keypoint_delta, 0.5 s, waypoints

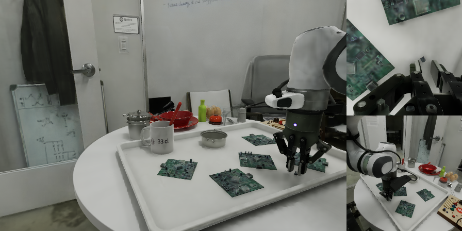R 321 277 485, 0 100 0, 58 0 -81, 18. Camera 305, 0 25 97, 100 2 0

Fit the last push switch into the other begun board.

R499503501503500496498500504
